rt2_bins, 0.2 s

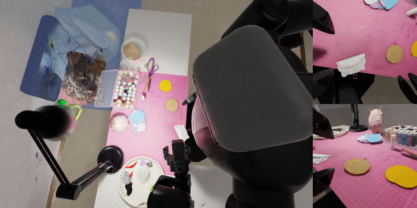R 79 -110 76, 68 54 -49, -39 -30 -87, 64. L 119 122 94, 0 -42 -91, -98 -18 8, 75. Camera 225 61 882, 2 -19 -98, -100 -8 0

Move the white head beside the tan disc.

0 125 137 125 128 126 131 92 131 134 131 131 127 132 36
